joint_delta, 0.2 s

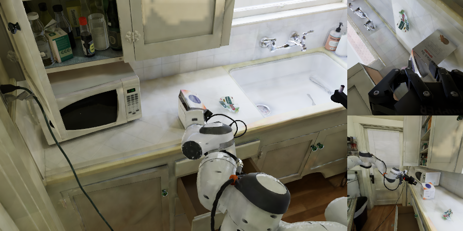R joints 53 65 -77 -120 -30 179 47, 672 -264 173, 42 -82 -39, 33 54 -77, 42. Camera 158 572 1075, 46 -58 -68, -78 -62 0

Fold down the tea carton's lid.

R501636452532497552520500
